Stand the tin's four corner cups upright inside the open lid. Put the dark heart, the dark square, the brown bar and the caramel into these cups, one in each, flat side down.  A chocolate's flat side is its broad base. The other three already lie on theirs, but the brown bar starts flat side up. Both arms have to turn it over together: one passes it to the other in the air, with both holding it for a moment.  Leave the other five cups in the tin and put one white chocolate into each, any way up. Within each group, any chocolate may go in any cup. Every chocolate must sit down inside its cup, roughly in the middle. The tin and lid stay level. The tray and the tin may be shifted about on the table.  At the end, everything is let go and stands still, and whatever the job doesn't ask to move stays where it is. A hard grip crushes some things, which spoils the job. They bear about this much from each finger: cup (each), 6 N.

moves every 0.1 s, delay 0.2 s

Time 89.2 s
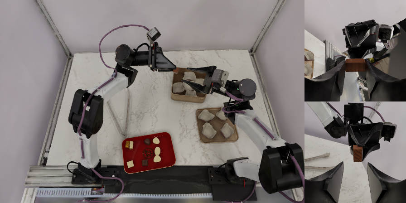C560 R523647367406478527535448578043 L516647379598484487479415452035

R490498513
R492498512
R494499511
R494498510501502500500
R492498510
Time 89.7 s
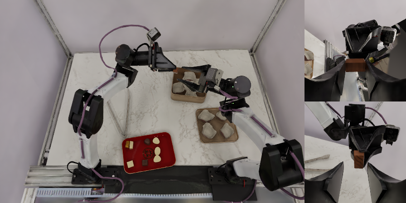C560 R520647369406478527535448578043 L517647379598484487480414453035

R492498510
R493498510
R496498509
R498498508
R500497507500501500494
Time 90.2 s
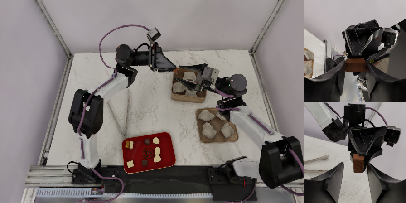C560 R517648371406478528535447577043 L517647379598484487480414453035

R500497506500501500494
R500497506500501500488
R500498506500501500488
R500498505500501500488
R500499503500500500488
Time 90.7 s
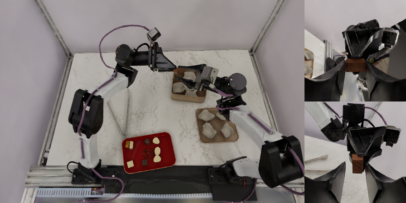C560 R517647372407478528536447577030 L517647379598484487480414453035

R500500502500500500488
R500500501500500501488
R501500500500500501489
R501500500500500501494
R501500500500500500494
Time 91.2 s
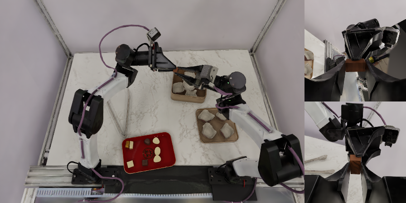C560 R516647372407478528536447577019 L517647379598484487480414453035

R501500500500500500494
R501500500500500500504
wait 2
L500500499500500500517
L500500499500500500517
L500500499500500500514
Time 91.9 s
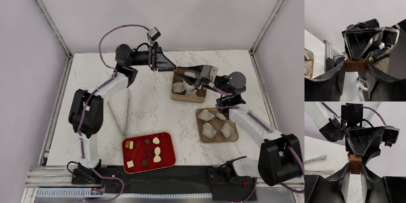C560 R516647372407478528536447577019 L517647379598484487480414453044

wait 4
L490501503
L479502506
R512502494499501500500 L463503512500499500500
R524504489498502499500 L450505518500497500500
R527515486492505495500 L438507524500493500500
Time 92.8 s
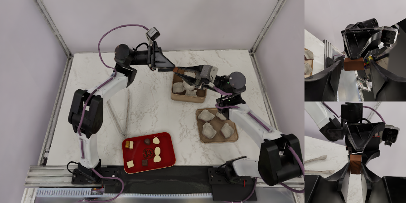C560 R518647373407478529537448577019 L511645381598483488480415452051

R523522482487508491500 L433510526499490501500
R513534483480510488500 L430512528498487501500
R509548488474512485500 L429511529498486500500
R511564494468517482500 L429508529498485500500
R513574495463519480500 L430507529498485500500
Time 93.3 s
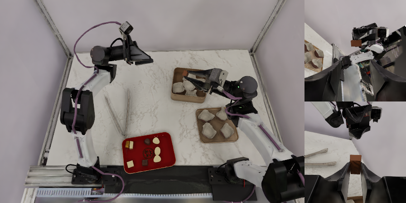C560 R526649366409487540541453578019 L487645392599483503487415449051

R519574492463521478500 L436508527498486500500
R525569488464522477500 L442508526498488500500
R530566484465522476500 L455505520499491500500
R533566481465521476500 L466502516500493500500
R536566479466521476500 L481501508500496500500
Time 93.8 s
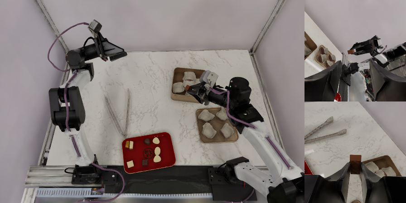C560 R532672363423527558553478582019 L461647403596483522497414449051

R536564477466520477500 L491501504
R536564476465520478500 L496502502
R535562476465521478500 L496502502
R536558475466521479500 L496502503
R536556475467521479500 L497502503
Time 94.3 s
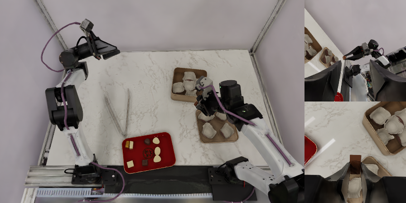C560 R545694357451569554570494571019 L457647404595483525498414449051

R533549476470520481500 L497502503
R530543478472518483500 L498501501
R524531482478515486500
R520522485483512489500
R513510490490507493500
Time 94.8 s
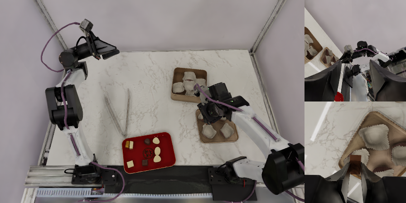C560 R555714349481593530584500555019 L456647405595483526499414449051

R508503493495504496500
R505499496497502498500
R503498496
R502497496
R502497496
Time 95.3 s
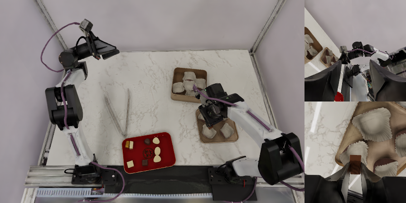C560 R558717347487596524587499550019 L456647405595483526499414449051

R502498497
R501500497
R501501498
hold
hold
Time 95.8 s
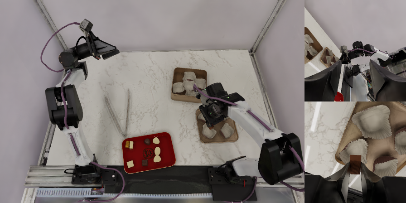C560 R558716346488597523587499549019 L456647405595483526499414449051

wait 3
R500506500
R500513500
R500519500
R500524498
R501524497
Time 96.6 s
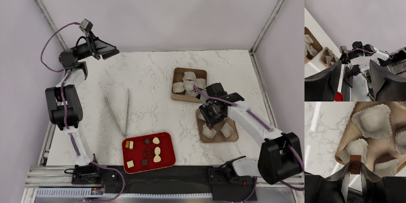C560 R558717346488597523587499549019 L456647405595483526499414449051

R500521499
R500519500
R500519500
R500514500
R500514499
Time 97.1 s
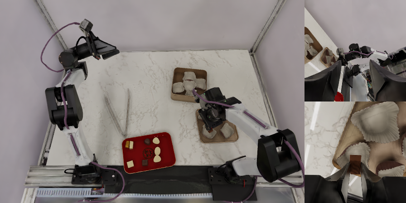C560 R559724345488597522587500549019 L456647405595483526499414449051

R500513499
R501514498
R501515497
R501514498
R501515498
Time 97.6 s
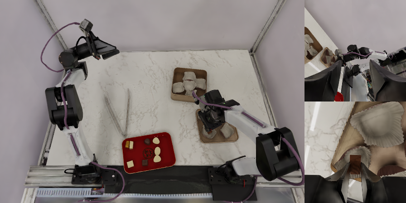C560 R559728345488597522587500549019 L456647405595483526499414449051

R501512498
R501509498
R501506498
R501505498
R501506497
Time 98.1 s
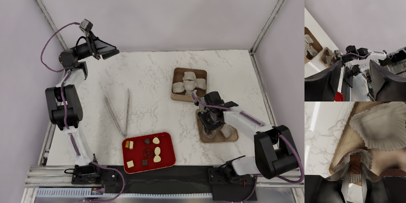C560 R559730345488597522587500549019 L456647405595483526499414449051

R501506497
R501505497
R501502499
hold
hold
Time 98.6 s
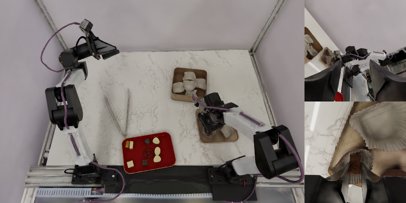C560 R559731344488597522587500549019 L456647405595483526499414449051

hold
hold
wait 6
R500500499500500500514
hold
R500500500500500500496
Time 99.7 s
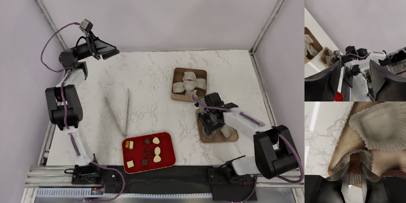C560 R559731345488597522587499549020 L456647405595483526499414449051

R499499500501500500488
R499499500501500500491
hold
hold
hold
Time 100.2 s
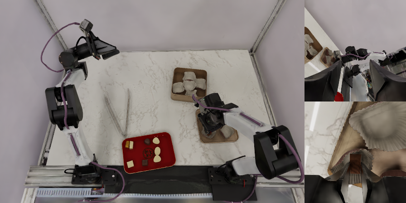C560 R559731344488597523587499549019 L456647405595483526499414449051

R500500501500501500504
hold
hold
hold
hold
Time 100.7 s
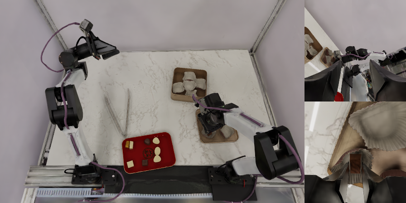C560 R559731344488597523587499549022 L456647405595483526499414449051

hold
R499495501
R499491502
R499484503
R499478504
R497463505500499501500
R496453503
R474457489500489501506
R454468474500479502506
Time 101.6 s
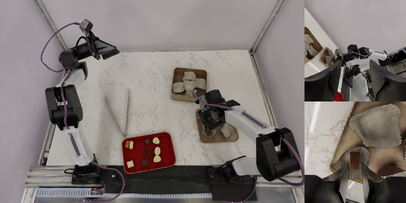C560 R558723347488596525587499549022 L456647405595483526499414449051

R435485456498470502510
R430494452498467503507
R428495456500468504511
R425495459501468505507
R421495463502468506510
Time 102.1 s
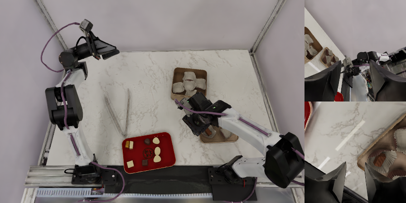C560 R537716335477595521563498577036 L456647405595483526499414449051

R418495465503468507506
R418495465503468508510
R417494464503467508507
R418497464503467508509
R419501464503468508505
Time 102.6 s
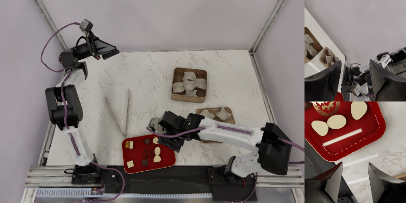C560 R509716321467594511526498597050 L456647405595483526499414449051

R430508467502475506500
R439514471501481505500
R453513478501488505500
R463511483500491504500
R475504489500494504500
